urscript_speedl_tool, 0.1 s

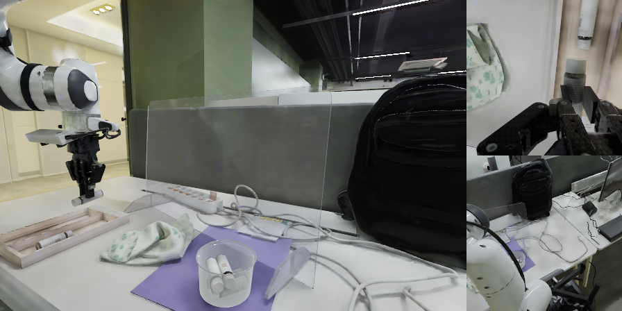R -408 197 618, -1 100 0, -91 -1 41, 20. Camera 327, 0 14 99, 100 -1 0

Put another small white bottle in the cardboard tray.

speedl(in_tool([0.000, 0.016, 0.152, -0.01, 0.00, -0.02]), a=5)
rq_move(255)
